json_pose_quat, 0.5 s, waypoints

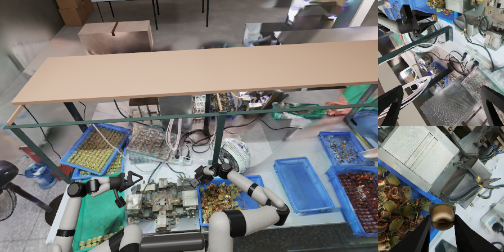R 410 -109 198, 0 36 -93, 73 64 25, 27. L 334 205 396, 34 -75 -57, 10 63 -77, 89. Camera -124 -57 1288, 67 -1 -74, -4 -100 -3
{"right": {"position": [0.410, -0.109, 0.198], "rotation": [0.074, -0.390, -0.902, -0.169], "gripper": 0.027}, "left": {"position": [0.334, 0.205, 0.396], "rotation": [0.179, -0.030, 0.886, -0.428], "gripper": 0.089}}

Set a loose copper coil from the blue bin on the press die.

{"right": {"position": [0.372, 0.070, 0.170], "rotation": [0.081, -0.330, -0.936, -0.096], "gripper": 0.016}, "left": {"rotation": [0.179, -0.029, 0.886, -0.427]}}
